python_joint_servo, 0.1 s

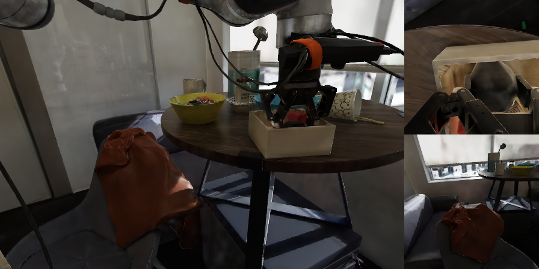R joints -33 33 -17 -72 10 107 -82, 524 -510 34, 3 -3 -100, -56 83 -4, 56. Camera 67 -609 209, 75 56 -36, 58 -81 -5
arm.servo_j([-0.568, 0.583, -0.290, -1.257, 0.169, 1.869, -1.431])
arm.gripper.move(0.056)

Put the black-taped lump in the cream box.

arm.servo_j([-0.566, 0.557, -0.292, -1.289, 0.169, 1.876, -1.434])
arm.gripper.move(0.016)
